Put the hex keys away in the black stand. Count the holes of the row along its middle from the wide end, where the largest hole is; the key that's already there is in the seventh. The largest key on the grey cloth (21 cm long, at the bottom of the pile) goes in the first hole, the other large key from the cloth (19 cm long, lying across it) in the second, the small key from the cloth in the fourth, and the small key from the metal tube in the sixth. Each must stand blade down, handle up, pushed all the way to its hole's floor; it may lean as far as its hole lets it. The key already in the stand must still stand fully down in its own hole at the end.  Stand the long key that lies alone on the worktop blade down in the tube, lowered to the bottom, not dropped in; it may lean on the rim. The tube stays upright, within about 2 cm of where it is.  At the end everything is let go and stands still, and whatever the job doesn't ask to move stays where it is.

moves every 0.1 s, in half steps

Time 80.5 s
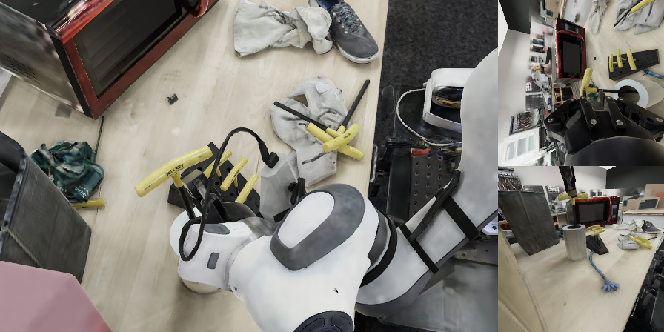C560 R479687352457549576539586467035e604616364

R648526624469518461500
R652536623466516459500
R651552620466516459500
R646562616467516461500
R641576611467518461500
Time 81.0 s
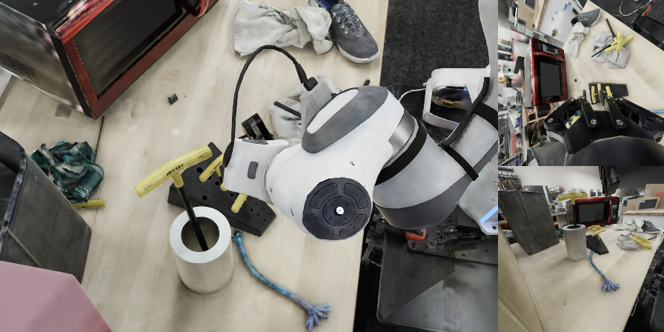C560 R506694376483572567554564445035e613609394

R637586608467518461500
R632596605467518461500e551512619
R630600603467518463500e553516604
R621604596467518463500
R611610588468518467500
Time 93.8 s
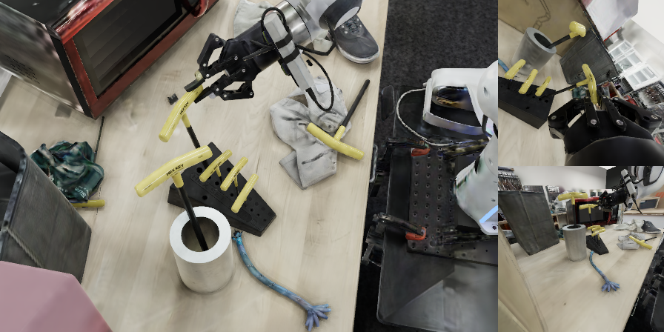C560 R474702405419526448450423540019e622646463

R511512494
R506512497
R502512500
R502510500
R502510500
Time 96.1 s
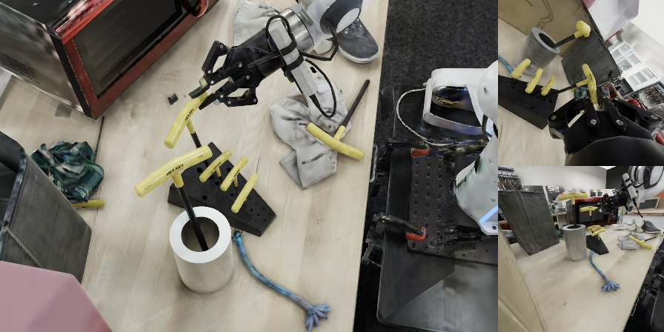C560 R476706404419525447450423541019e623650465

R494506501
R492504501
R492504503
R492504503
R491506506
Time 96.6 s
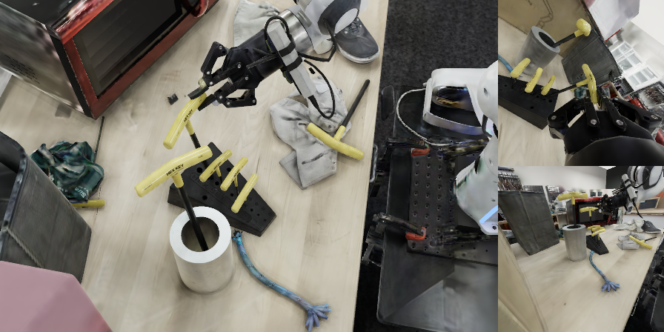C560 R475706404419525447450424541019e622651465

R491508506
R491508506
R496508503501502504490
R500508500503500506490
R509508494506500509490e504478487
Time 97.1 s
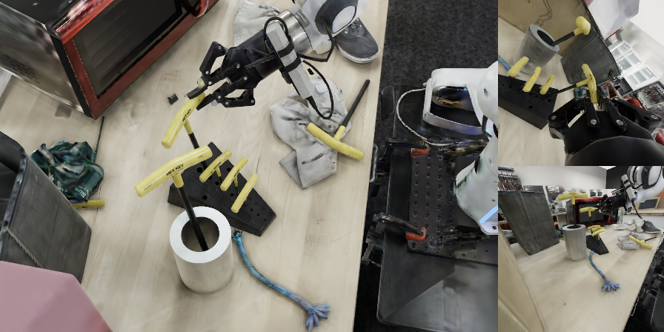C560 R475706404418524448451423541019e622650465

R514506489508500513490e509466482
R524508486513500518490
R531508482516500520490
R537504481518500521490
R539504481518500521490
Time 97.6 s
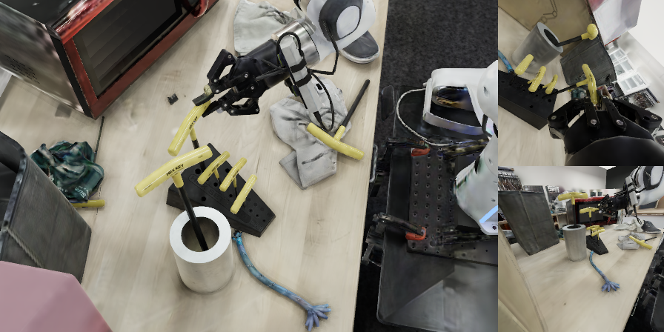C560 R477707401416519449459416536020e623647464

R532504488513500516490
R523506494510500508490
R514504500505500505490
R510502500
R508502501
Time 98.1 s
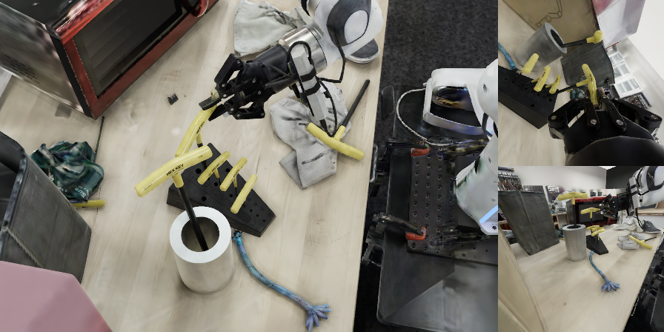C560 R480707399416517449464412531020e625643461

R509502503
R509502503
R507502503
R504502501
hold
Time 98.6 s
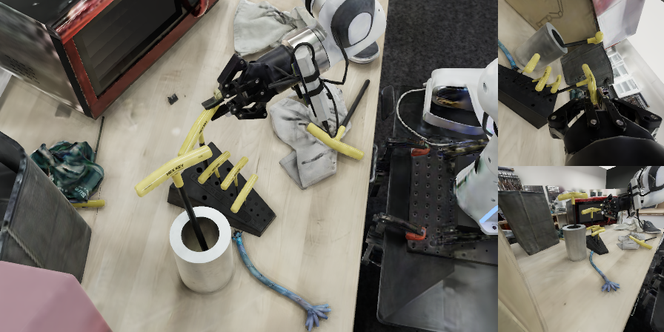C560 R481707399415516449465411530019e626642460

hold
R503506495500500502490
R507512493
R510518490503500506490
R512520488503500506490
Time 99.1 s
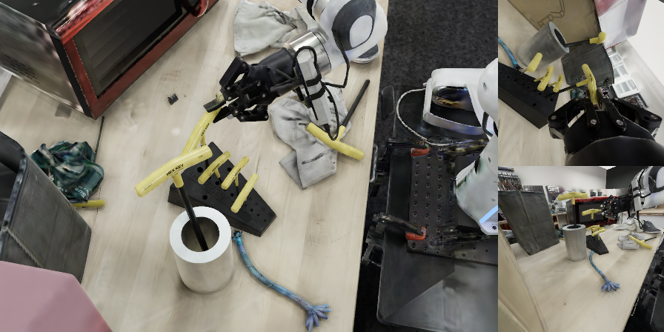C560 R482709399415516450466411529019e626641459

R512522488505500507490
R512522486505500507490
R510520488503500506490
R508518490
R505518491
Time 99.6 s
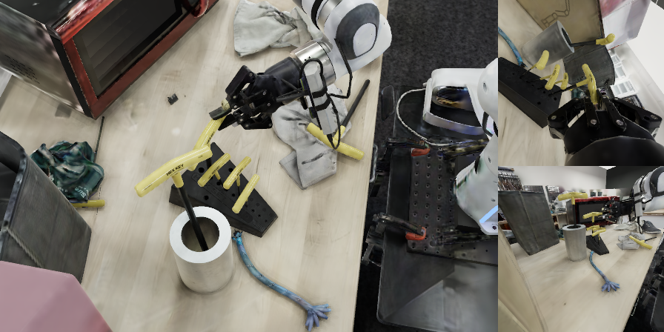C560 R484712398414514450469409527019e626640459

R501516494
R499512492
R499508492
R498508490
R498508490
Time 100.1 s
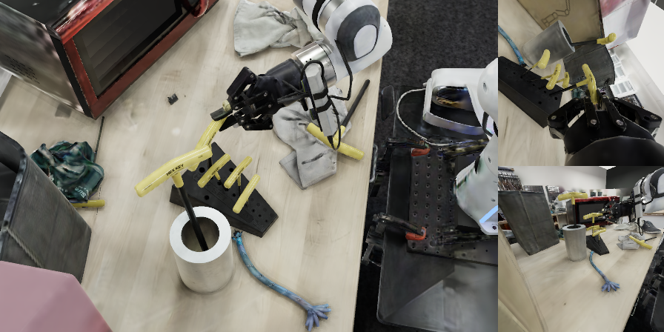C560 R484713398414514451470409528019e626640459

R498508490
R499508492
R499508492
R499508494
R499508496
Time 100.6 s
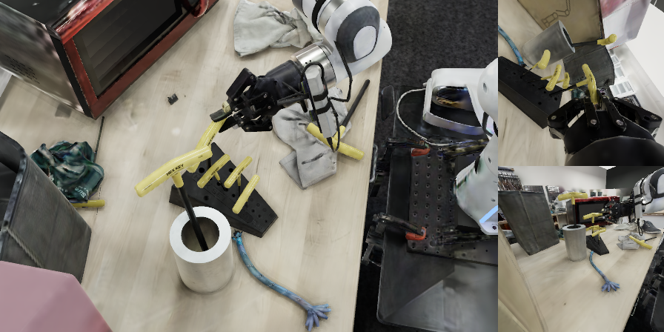C560 R484713397414513450470409527020e626640459

R499508496
R499508496
R500508498
R500508498
R502508498
R502508498
R502508498
R502508500
R502508498502500498514
R502508498502500498513
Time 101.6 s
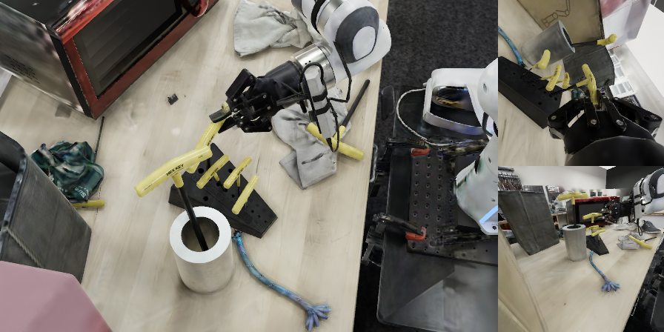C560 R484714397414513450470409527023e625640459

R502508498502500498513
R500502500502500500506
R501496504
R501496506
R501496506
R501496506
R501496506
R501496504
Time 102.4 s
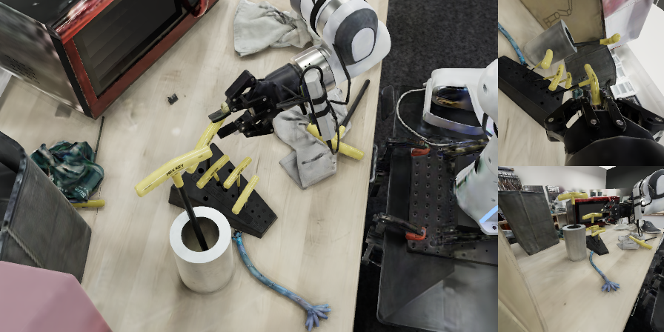C560 R484715396414514450470409527033e625641459

R501496504
R514494508
R525492516
R547488526
R567484533498496500500
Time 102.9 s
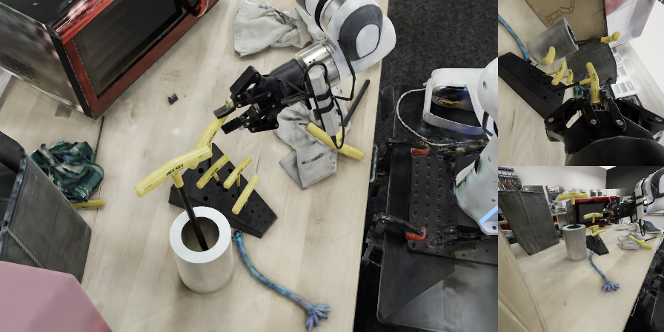C560 R487715400414517451468408524033e629640459

R574492530503488491500
R574498526509480482500
R564506517515472471500
R556512508520468464500e528400404
R557524502525464457500e494352353
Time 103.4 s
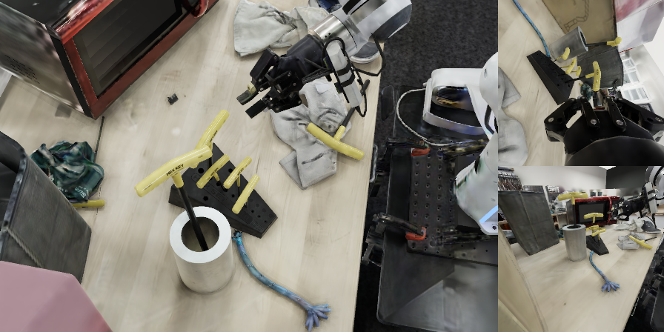C560 R498714408422530444458410511033e642639455

R564544497531458448500e463326316
R574568495538456437500
R579584498541456432500
R576586505540460430500
R571580512539462432500
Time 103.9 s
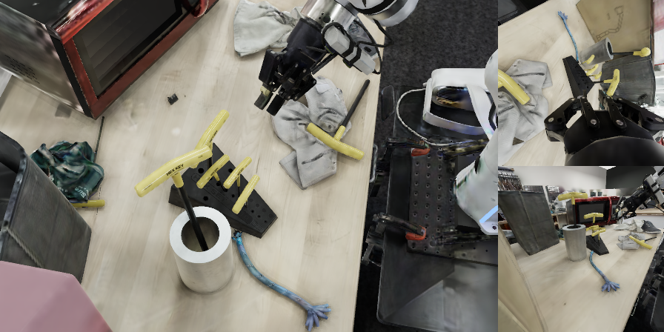C560 R508720409450561438437426479033e637617430

R566570519538462437500
R567562523538462438500
R565554525538462438500
R566550527538464440500
R566546529538464440500
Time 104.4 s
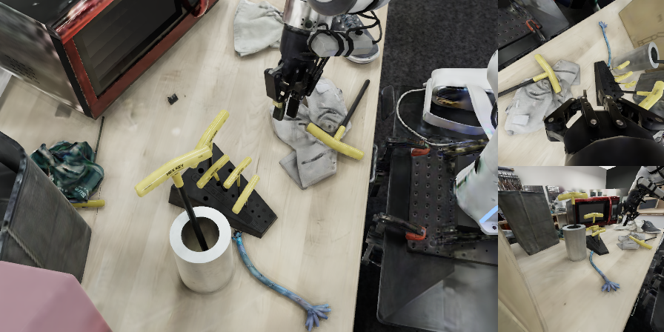C560 R517729412486584448427455448033e624610414

R567544533538464440500
R567542535540464440500
R567542537540466440500
R561536536539468444500
R557532533538470449500
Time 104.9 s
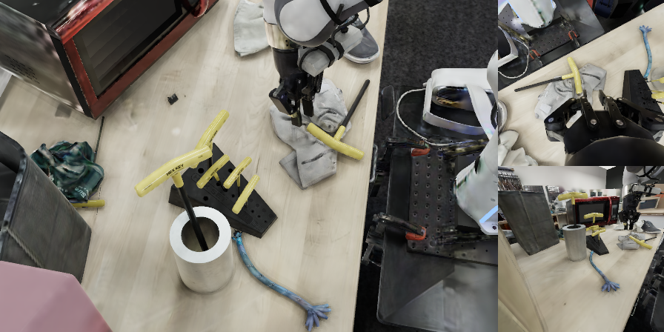C560 R527736415521592468434489425033e610610402

R546522530531478458500
R539514526526484465500
R530504521518492475500
R524498518513498481500
R521492515508500486500
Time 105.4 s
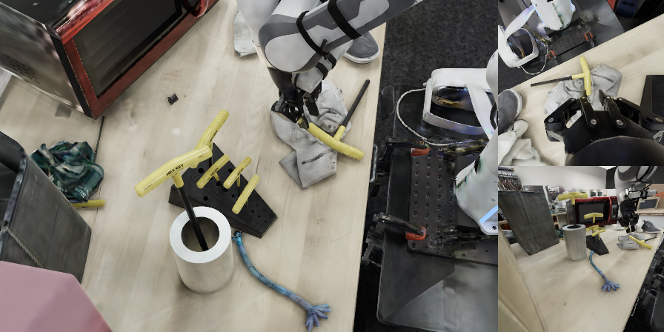C560 R530740418535592480441505419033e601611395

R520490511506502487500
R520488509506502489500
R520488509506502489500
R516492507505502491500
R511494504503502493500
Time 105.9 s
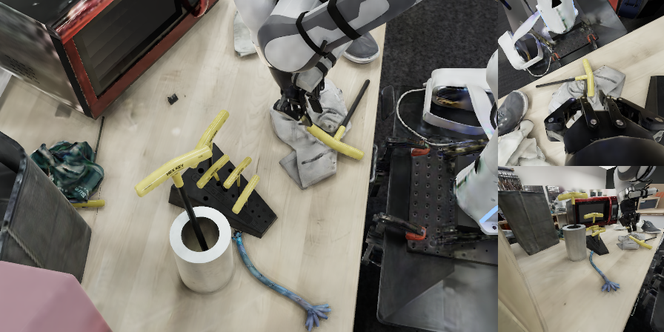C560 R532739419538591482441509419033e601611395

R506496501
R502498502
hold
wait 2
R502520498498500498500
R505540495
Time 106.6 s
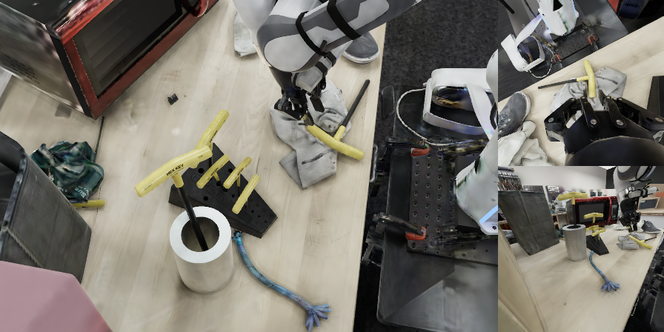C560 R533738419540590483441511420033e601611394

R509554492497502496500
R510564490
R510564490
R508560490
R506550491495500505500
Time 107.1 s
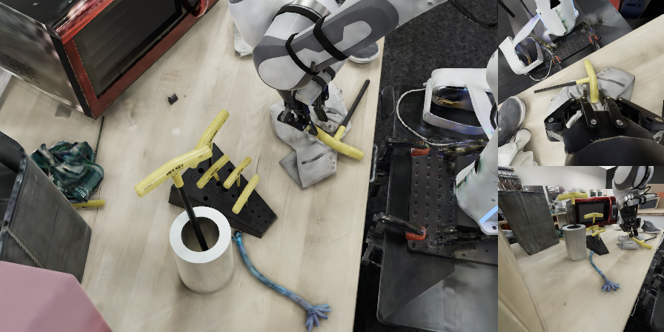C560 R536746418544588483440514421033e594614389

R505542491493500507500
R503532491493500507500
R501528492493498507500
R501528492493498507500
R501528492493498507500
R501528492493498507500
R501528492495498507500
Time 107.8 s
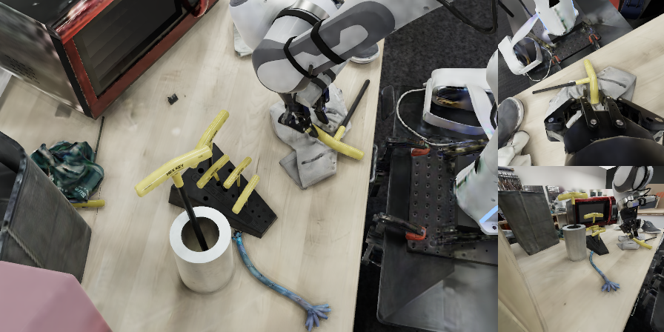C560 R536747418544588483440514421033e593615388

R501528492495498507467
R501528492495498507467
R501528492495498507471
R499528492495498507480
R501528496495500507482
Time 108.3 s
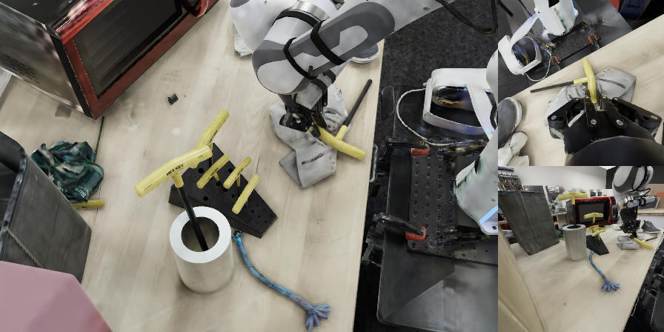C560 R536748417544588482441513421019e593615388

R502526498495500507482
R502524498497500507482
R502524498497500507490
R502524498497500507490
R502522498497500507490
R502522498497500507490
R502522498497500507490
R502522498497500507490
R502522498497500507490
R502522498497500507490
R502522498497500507490
R502522498497500507490
R502522498497500507490
R502522498497500507490
R502522498497500507490
R502522498
R502522498
R502522498
R502522498
R502522498
R502522498
R502522498
R502522498
R502508498
R502496498
R500468500497500507490
R496440501495502507490
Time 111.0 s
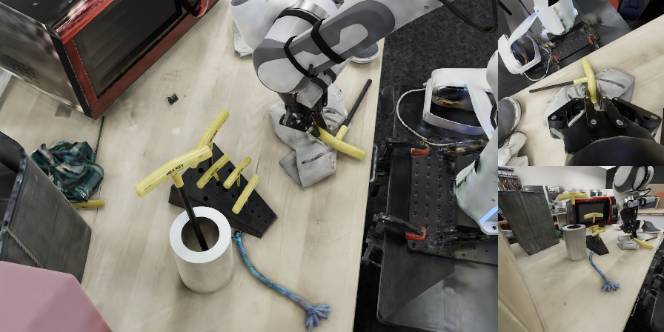C560 R536747418543589482441512420019e594614389

R474414515486510515490
R453396522476518523490
R431386537467526530490
R416384543458530536490
R409386549454530539490
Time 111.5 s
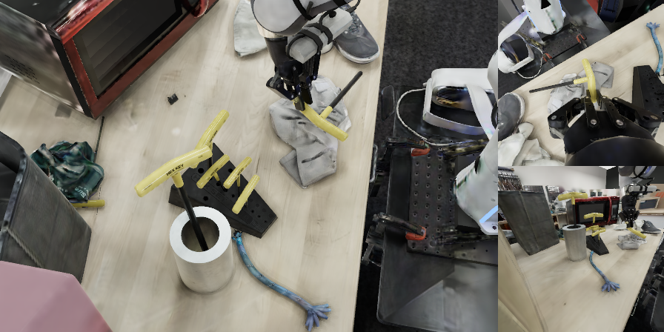C560 R526732424525590464430492429019e600612397

R405390551454528539490
R401396550456526536490
R397404549458526536490
R392414543462526535490e435528511
R389424536462524535490e434530518
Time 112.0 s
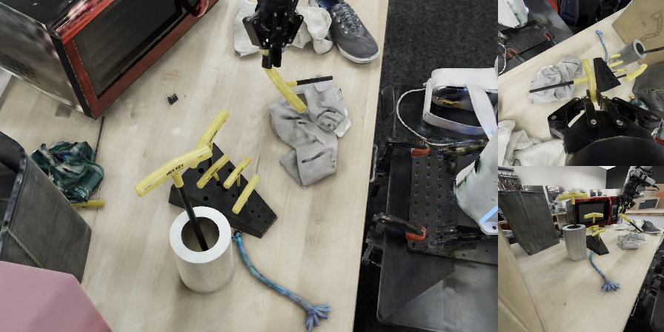C560 R508714432494578438424456452019e595614400

R386430522462524535490
R383432515462524535490
R381438503462526537490
R377440493460526538490
R376446479460526538490
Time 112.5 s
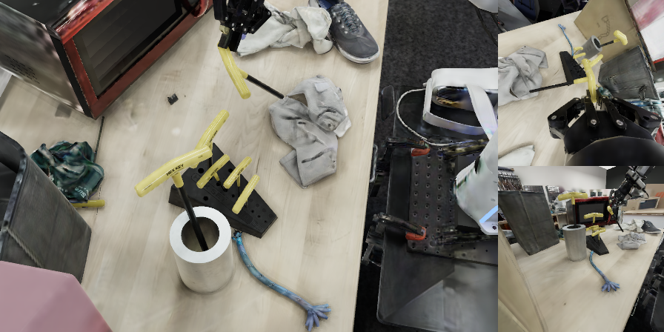C560 R487704433465556425430431481019e586618403

R375448471460526538490
R373454461460526538490
R370456456460528540490
R383460456462526537490
R394466462465526535490
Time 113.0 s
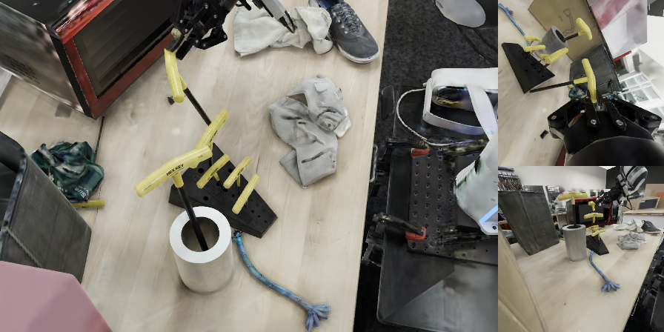C560 R464698424443526422446416511019e579623403

R421472475474522527490
R441474486481518522490
R465474500488512514490
R483472507494508511490
R492474512497506509490
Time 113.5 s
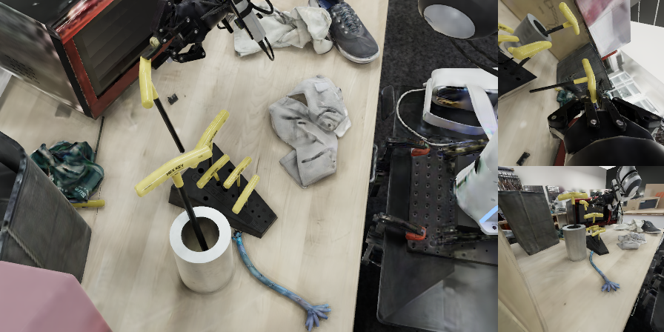C560 R455698420436514424454414522019e575626402

R494474511497506507490
R494474509497506507490
R493474507497506507490
R495478505499504506490
R498482502
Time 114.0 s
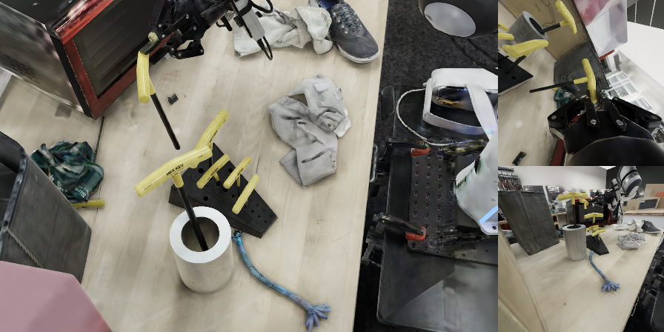C560 R454696421434512425457413524019e576626402

R500488502
R500492500
hold
R502502498
R504504499
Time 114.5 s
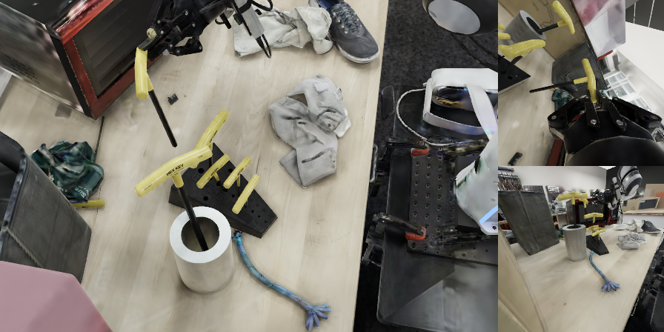C560 R454694421434511426458413524019e577625402

R504504499
R502504500
hold
hold
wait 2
R502448500505496495490
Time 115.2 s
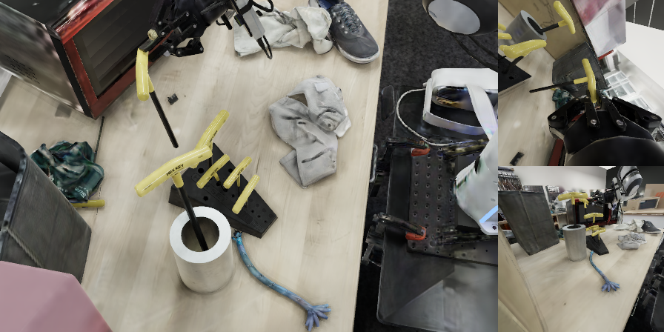C560 R454694421434511426458413524019e578624402

R502398500512490490490
R509368496520486484490
R513354494525484479490
R525376490526484475490
R534404484528484473490
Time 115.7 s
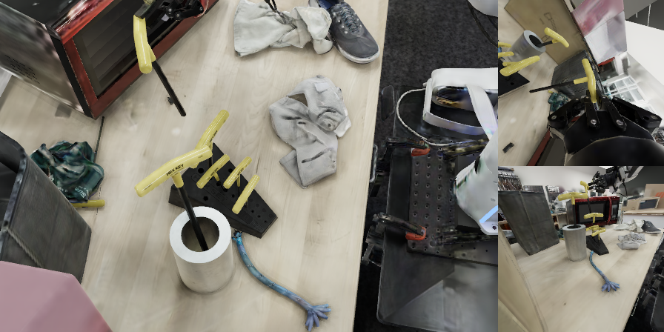C560 R457671420442524422451413510019e587618402

R545444478529484470490
R552472475531482470490
R565502468533482470490
R575522466535482469490
R590548460535482467490
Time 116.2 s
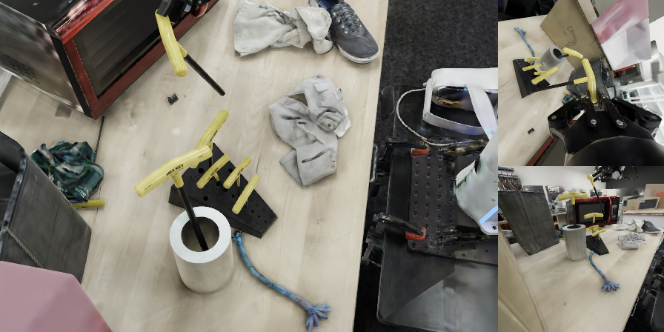C560 R469667414457547423439422485019e598613402

R605568453535480467490
R617588447535480467490
R624600442535480469490
R622604434535480469490
R619604426536480471490
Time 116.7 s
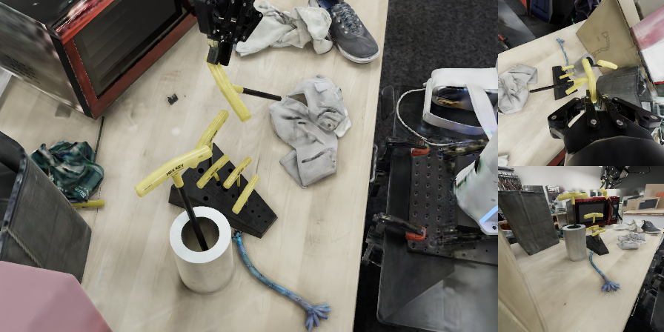C560 R489684404480571432431440459019e611610403

R609602418536480471490
R603604415538482471490
R592604411538482471490
R584606410540482471490
R571608406540482471490
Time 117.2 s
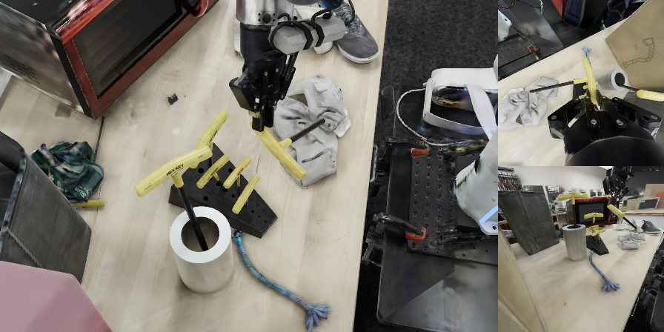C560 R507703385503586448432464437018e619608403

R562610404542482472490
R551610400542482472490
R543614399544480472490
R535616398545480470490
R529620399547480469490
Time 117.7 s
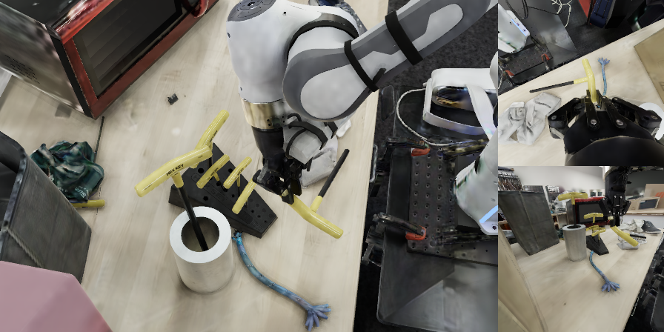C560 R519721361523593470440490421018e613609395

R525620398547480469490
R516620398548480471490
R501602435537488479490
R489586473528494485490
R479562510519500491490
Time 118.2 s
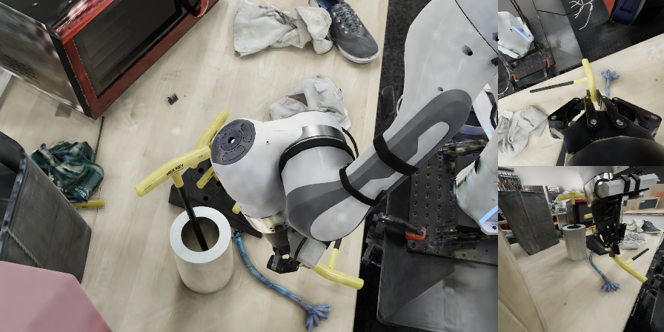C560 R526740343537592491450512414018e599613380

R476544525513504496490e456522481
R478530522510504498490e468516491
R481522520508504499490
R483518517510502498490
R487518517510502498490
